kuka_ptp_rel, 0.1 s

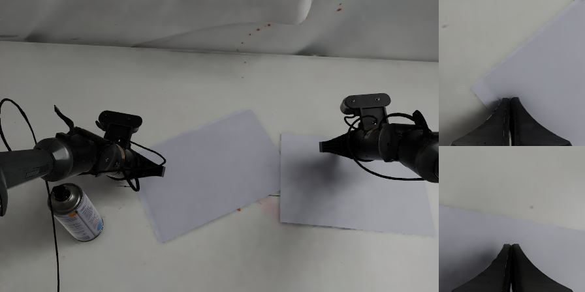R joints 10 116 -70 5 17 -8, 474 -231 46, 52 9 -85, 18 -98 0, 0. L joints -15 111 -56 6 16 -14, 392 212 15, 40 -4 -92, -11 -99 0, 0. Camera 15 -8 725, 53 6 -85, 10 -99 0

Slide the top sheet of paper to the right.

R: PTP_REL {A1 0.87, A2 0.40, A3 -0.64, A4 -0.37, A5 0.03, A6 0.58}
L: PTP_REL {A1 0.04, A2 -0.02, A3 0.21, A4 -0.17, A5 -0.32, A6 0.40}
